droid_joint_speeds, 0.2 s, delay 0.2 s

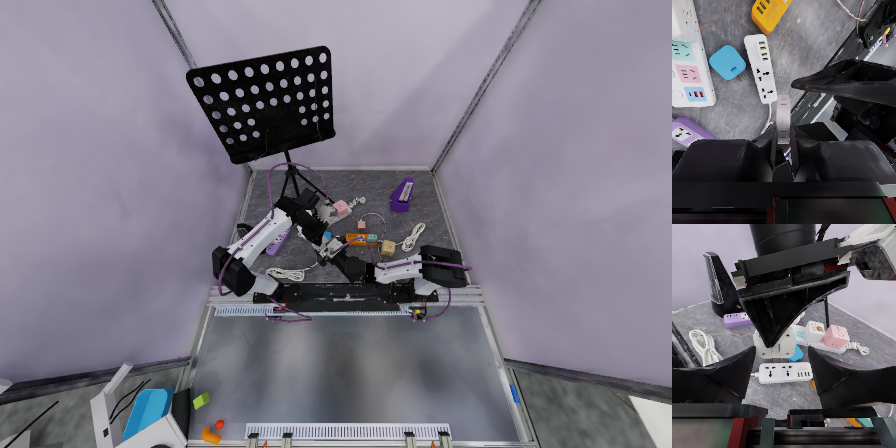R joints 81 90 36 52 41 -9, 171 86 186, 75 66 -4, 65 -74 17, 85. L joints -34 81 75 -68 23 10, 182 111 188, -2 -47 -88, -73 -59 33, 16. Camera -151 35 941, 48 0 -88, 0 -100 -1

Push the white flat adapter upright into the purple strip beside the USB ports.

[-0.14, 0.05, 0.40, -0.99, 0.03, 0.84, 0.04, 0.24, -0.09, -0.11, 0.01, -0.34, 0.11, 0.99]
